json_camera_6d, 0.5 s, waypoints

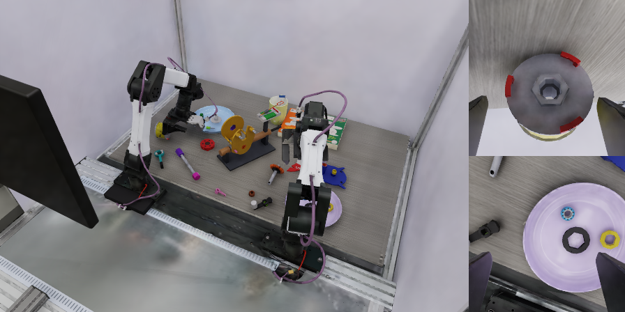R 219 14 1148, 1 20 98, 100 2 -2, 87. L -279 -123 1517, -28 75 60, -22 56 -80, 87. Camera 1006, 0 -73 -69
{"right": {"position": [0.219, 0.014, 1.148], "rotation": [0.022, -0.979, 0.204, 1.000, 0.018, -0.018], "gripper": 0.087}, "left": {"position": [-0.279, -0.123, 1.517], "rotation": [0.935, 0.354, -0.009, -0.219, 0.559, -0.800], "gripper": 0.087}}

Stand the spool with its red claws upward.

{"right": {"position": [0.219, 0.014, 1.148], "rotation": [0.021, -0.979, 0.203, 1.000, 0.018, -0.018], "gripper": 0.087}, "left": {"position": [-0.286, -0.106, 1.524], "rotation": [0.931, 0.365, -0.015, -0.226, 0.542, -0.810], "gripper": 0.087}}
